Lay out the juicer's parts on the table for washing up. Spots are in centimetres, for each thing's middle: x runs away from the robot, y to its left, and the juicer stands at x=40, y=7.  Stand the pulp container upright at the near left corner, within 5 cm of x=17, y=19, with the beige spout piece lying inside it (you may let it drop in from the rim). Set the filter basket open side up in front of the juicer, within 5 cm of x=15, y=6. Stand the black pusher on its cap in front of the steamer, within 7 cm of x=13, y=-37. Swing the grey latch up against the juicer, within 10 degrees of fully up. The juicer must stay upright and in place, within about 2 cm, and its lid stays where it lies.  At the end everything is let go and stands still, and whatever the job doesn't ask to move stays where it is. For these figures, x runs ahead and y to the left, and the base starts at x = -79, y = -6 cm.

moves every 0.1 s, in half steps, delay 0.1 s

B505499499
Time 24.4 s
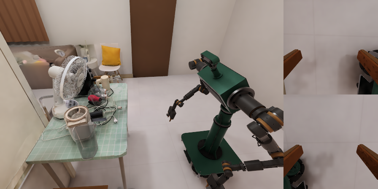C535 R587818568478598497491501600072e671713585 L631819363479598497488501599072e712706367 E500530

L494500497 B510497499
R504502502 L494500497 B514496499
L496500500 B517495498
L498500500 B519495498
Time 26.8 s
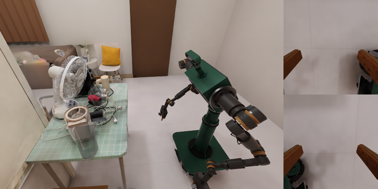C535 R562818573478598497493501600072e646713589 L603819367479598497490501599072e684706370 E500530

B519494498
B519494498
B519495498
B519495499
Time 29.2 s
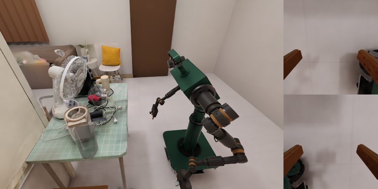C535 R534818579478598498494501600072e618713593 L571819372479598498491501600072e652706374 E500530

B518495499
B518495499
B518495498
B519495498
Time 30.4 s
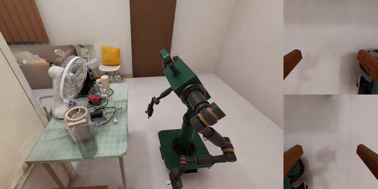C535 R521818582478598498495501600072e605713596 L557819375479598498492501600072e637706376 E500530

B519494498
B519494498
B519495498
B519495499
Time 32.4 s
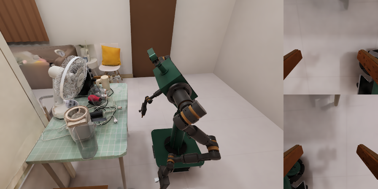C535 R501818587478598498496501600072e585713599 L534819379479598498493501600072e615706379 E502534

hold
E540612
E540612
E516569
E501518
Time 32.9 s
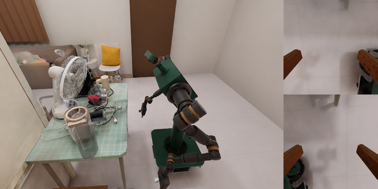C535 R501818587478598498496501600072e585713599 L534819379479598498493501600072e615706379 E508549

hold
hold
R508474512494506509500 L495478481506498503500
R518450524488512520500 L493456462511496506500
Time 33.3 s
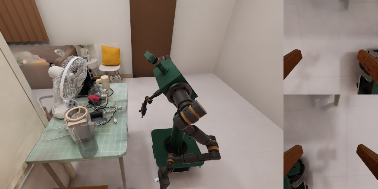C535 R501817587477597497497502600072e587711601 L534818379479598499493499600072e616705377 E508552

R538426539481518527500e594428566 L487430437517496509500
R544406547476522532500e604406578 L485410424520496512500
R547392555479522527500 L482396421519496509500
R543386555478524522500 L485392428519496507500
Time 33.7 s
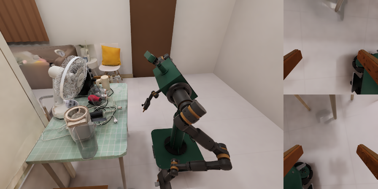C535 R507800595455589488509518598072e605696612 L530802367472595512489485598072e619696356 E508552

R532378550477522516500 L482384434517496507500
R532382548479518506500e546390571 L485384438515496505500
R513372539479512502500 L483380450515496505500
R506370532480506496500 L485380457512496502500
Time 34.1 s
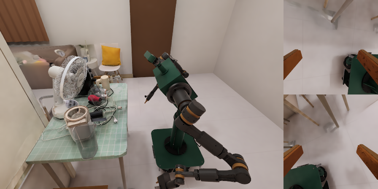C535 R513770605444580479523539589072e617670628 L526773352465590525485468594072e619673330 E508552

R494366523481500491500 L480374466510498502500
R489368514482494485500 L479374472510498502500
R480368498483486481500 L475374479510498502500
R472370487486482477500 L473374483508498499500
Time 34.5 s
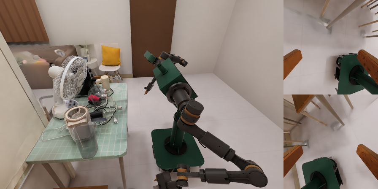C535 R511741608453582466526549583072e607642651 L520746346463587532482460590072e618655319 E508552

R464376471490476476500 L467372490506498499500
R458380460492472476500 L462370495506498501500
R453388443496472479500 L457372501506498503500
R451400432499472482500 L453376504504498503500
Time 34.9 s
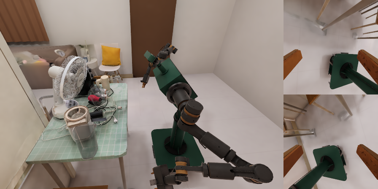C535 R503715601475586455520550584072e576616670 L513719346464586536480455587072e614650316 E508552

R448406418500472486500 L447374511502498500500
R445412411504472491500 L444376516502498500500
R446424403505474495460 L439382522502500500500
R444428394506476499460 L434382527502500500500
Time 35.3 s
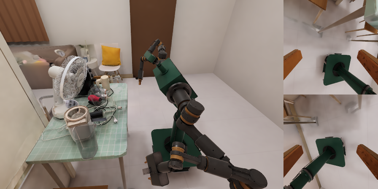C535 R493699585491588453511548587067e547608672 L504696349464586537478454586072e603651310 E508552

R449438389509478504460 L427386532
R451444386509480508460 L425394535500500500500
R452450380508480514460 L419398543
R452456382509484518472 L414404548500502500500
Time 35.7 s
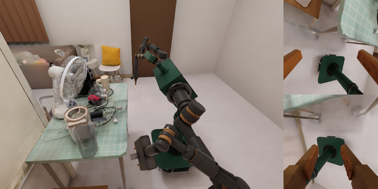C535 R482685558494591458495541591017e509597658 L486671356465586538476453585072e574641301 E508552

R457460377508484522483e386430376 L408412551500500498460
R458464373506484525494e406428365 L405420554500500498460
R459470375507486528500 L400430557498500498465
R461472375505488529500 L396440557498500498477
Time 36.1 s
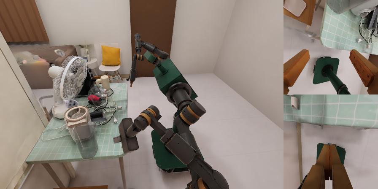C535 R471677532482591462479534592000e488585632 L466653367466586538474453584040e548624301 E508552

R466474370502488533500 L392450560498500498488
R466478370500490535500 L392460560498500498495
R469482368497488538500 L387470561498500498500
R472486371495488540500 L388478559498498498500
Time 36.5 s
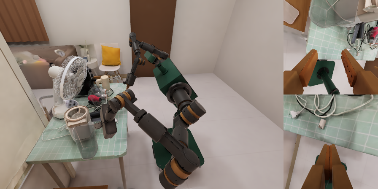C535 R464672508463584460466528590000e478579606 L445645378466587537473453584030e528609310 E508552

R475488369495490540500 L383486562
R474490371493490537500e488514364 L383494562500498498500
R482492397495492530500 L386502559
R485494424498494524500 L386506557500498500500
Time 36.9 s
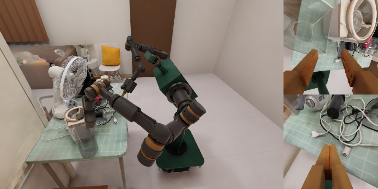C535 R456668478442567453452519586000e473581578 L416642391466587537470453583030e507599329 E508552

R493498462498496512500 L410506547
R499502492 L434504537498498498500
L467504523
L492504509
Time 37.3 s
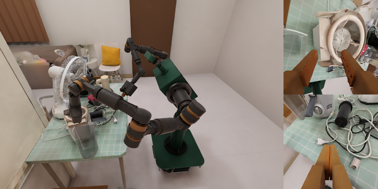C535 R455668473440563451450517585000e473583570 L402643400467587536469454583029e495597343 E508552

hold
hold
hold
L493520505
L486542510
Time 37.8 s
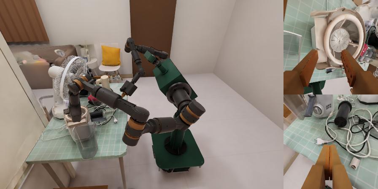C535 R455668474440563451450518585000e474583571 L401643400467587536469454583029e494598345 E508552

L488542512
L490534512
L490530512
L490530510
